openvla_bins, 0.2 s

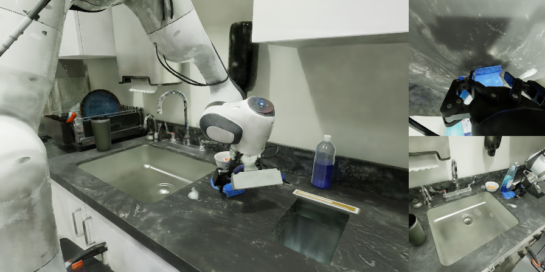R 95 175 799, -11 72 69, -98 5 -21, 88. Camera 405, -1 -96 -28

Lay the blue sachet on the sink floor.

128 128 128 128 128 128 255
